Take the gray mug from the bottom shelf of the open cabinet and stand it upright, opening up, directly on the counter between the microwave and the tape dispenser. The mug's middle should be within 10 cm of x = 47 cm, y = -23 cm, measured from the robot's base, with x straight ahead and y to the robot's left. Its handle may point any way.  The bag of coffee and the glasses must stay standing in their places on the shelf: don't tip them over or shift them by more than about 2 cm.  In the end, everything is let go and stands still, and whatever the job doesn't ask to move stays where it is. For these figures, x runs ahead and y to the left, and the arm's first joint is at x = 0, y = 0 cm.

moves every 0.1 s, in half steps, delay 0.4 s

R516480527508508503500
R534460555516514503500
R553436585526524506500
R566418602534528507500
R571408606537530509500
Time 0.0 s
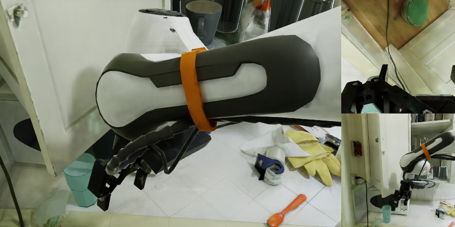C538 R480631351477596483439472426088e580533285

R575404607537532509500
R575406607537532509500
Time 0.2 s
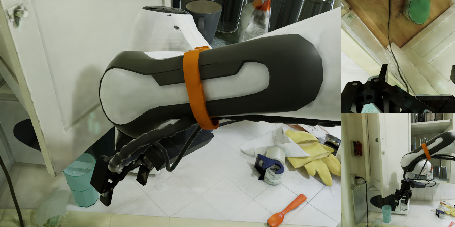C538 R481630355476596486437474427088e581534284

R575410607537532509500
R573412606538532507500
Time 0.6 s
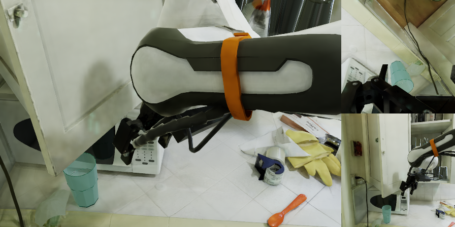C538 R491618371472596506428483433088e584537275

R573410610536532507500
R573410610536532507500
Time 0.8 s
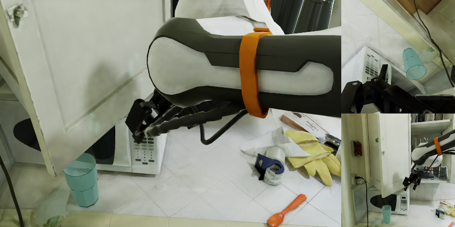C538 R496612379470594516423487438088e585539270

R573410608536532505500
R573410608536532505500
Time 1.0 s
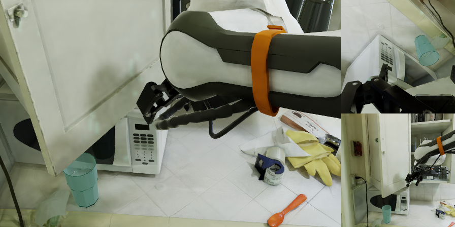C538 R501606386470592527419490443088e584540267

R573410610534532505500
R571412612534532505500
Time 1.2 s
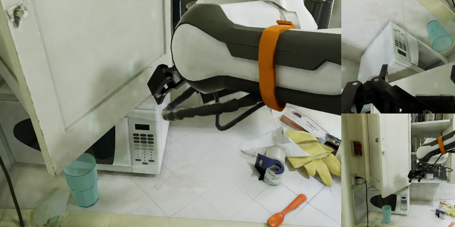C538 R506600394471588537414493449088e583541265

R569414614534530505500
R567416616534530505500
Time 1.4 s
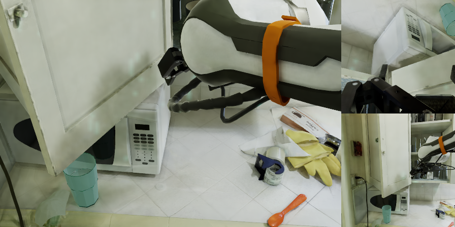C538 R512593402472584547411496455088e580541264

R567418616532530505500
R545440586522522502500
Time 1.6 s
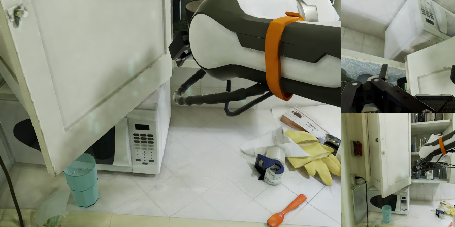C538 R518585411475577558407498464088e577540263

R523464556512514501500
R506480531506506499500
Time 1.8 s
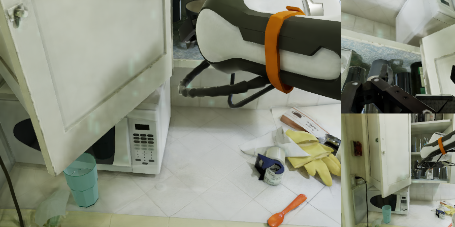C538 R522581417478573565405498469088e575540264

R501486518
R501486512
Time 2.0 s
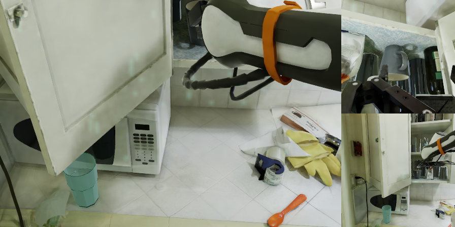C538 R528575424481567571403499476088e572538266

R501486510
R501490510
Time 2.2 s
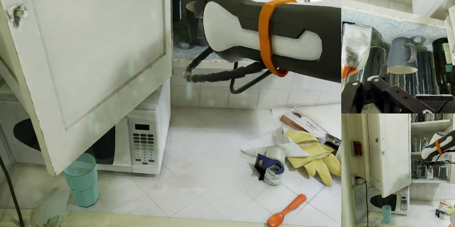C538 R529574428483566574402499478088e570537267

R501494508
R501498506
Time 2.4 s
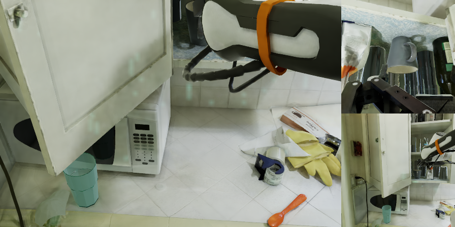C538 R529573428483565574402499479088e570537268

hold
hold
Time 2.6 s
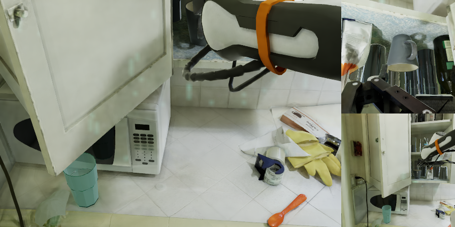C538 R529572429484565574402499479088e570537268

hold
hold
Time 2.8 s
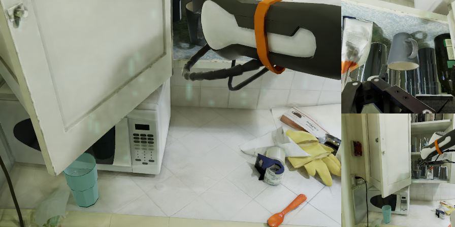C538 R529572430484564575402500479088e569536268

hold
R496514524500504500495
